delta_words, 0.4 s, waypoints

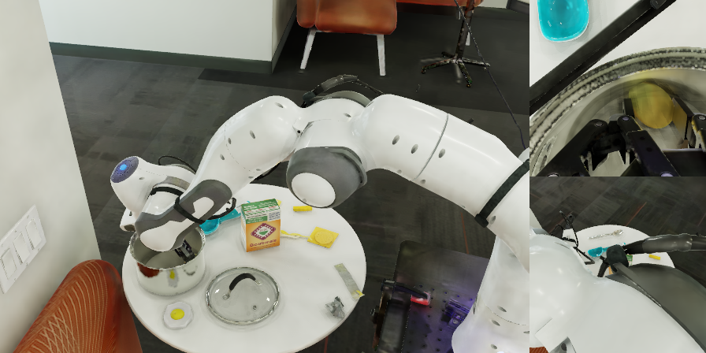R -185 955 959, 29 93 21, 56 1 -83, 41. Camera 973, 0 59 81, 100 0 0

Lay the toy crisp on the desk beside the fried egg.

R left 27 up 90 near 34 cw 4 close 40
